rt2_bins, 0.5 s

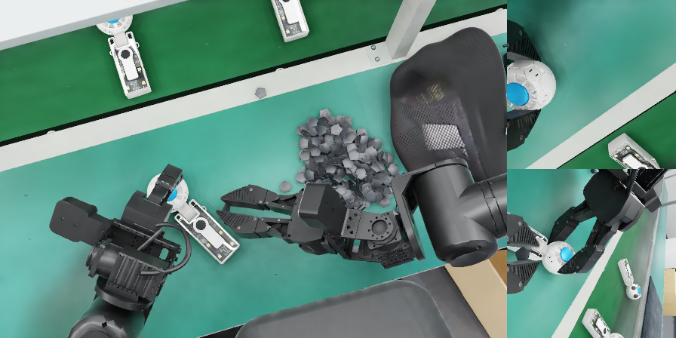R 274 46 77, 39 78 -50, 84 -52 -16, 18. L 328 136 31, 39 -21 -89, 68 -58 44, 58. Camera 157 40 1043, 17 -4 -98, -25 -97 0

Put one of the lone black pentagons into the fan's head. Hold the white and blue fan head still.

0 140 139 122 157 116 127 229 128 128 128 128 128 128 214
